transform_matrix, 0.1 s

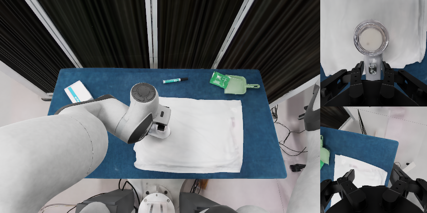R 350 -495 305, 0 0 -100, -97 -24 0, 85. L 401 53 103, -1 2 -100, -98 19 1, 41. Camera 189 -5 858, 38 1 -93, 5 -100 1
right matrix: 0.236 -0.972 0.002 0.350 -0.972 -0.236 0.001 -0.495 0.000 -0.002 -1.000 0.305; gripper: 0.085
left matrix: -0.191 -0.982 -0.007 0.401 -0.982 0.191 0.017 0.053 -0.016 0.010 -1.000 0.103; gripper: 0.041

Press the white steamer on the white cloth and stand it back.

right matrix: 0.236 -0.972 0.003 0.350 -0.972 -0.236 0.002 -0.495 -0.001 -0.003 -1.000 0.305
left matrix: -0.185 -0.983 0.000 0.407 -0.983 0.185 0.005 0.041 -0.004 0.001 -1.000 0.082; gripper: 0.001
